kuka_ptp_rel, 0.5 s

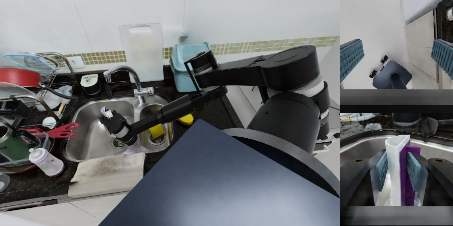R joints -37 73 -60 -19 55 109, 767 -273 34, 92 -16 -35, -18 -98 -3, 24. L joints -54 -3 -110 78 -124 119, 355 495 425, 31 0 -95, 62 -76 20, 84. Torso joints 378. Base. Head -50 48. Camera 87 -47 712, 44 -51 -74, -77 -64 -1

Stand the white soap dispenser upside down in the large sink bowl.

R: PTP_REL {A1 -1.13, A2 1.75, A3 2.83, A4 -2.95, A5 -0.65, A6 1.78}
R: GRIP(0.0)
